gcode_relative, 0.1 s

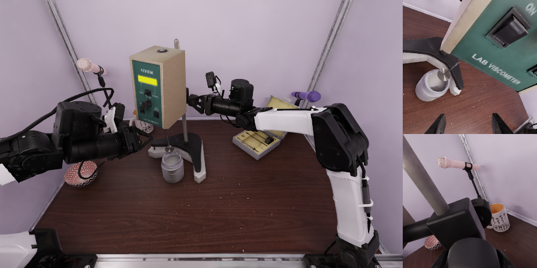R 458 26 292, 42 91 -3, 85 -40 -36, 46. L 239 162 286, 68 -57 -46, -25 -77 59, 47. Camera -166 -3 641, 77 0 -63, 0 -100 0

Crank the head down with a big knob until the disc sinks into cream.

T1 G91 G1 X0.0 Y0.0 Z-0.6 A-1.6 B-3.6 C0.0 S42.2
T2 G91 G1 X0.0 Y0.0 Z0.0 A0.0 B0.0 C0.0 S45.8
